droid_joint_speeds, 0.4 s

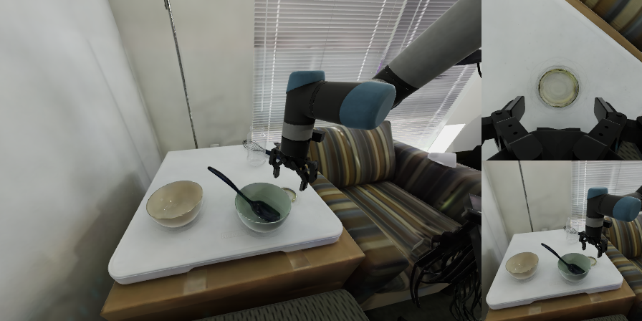R joints -190 -57 113 -145 -90 80, 565 40 66, -1 0 -100, -100 0 1, 85. Camera 385 404 373, 64 -57 -51, -68 -73 -2

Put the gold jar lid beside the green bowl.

[0.00, -0.11, -0.02, 0.12, 0.00, 0.00, 0.00]
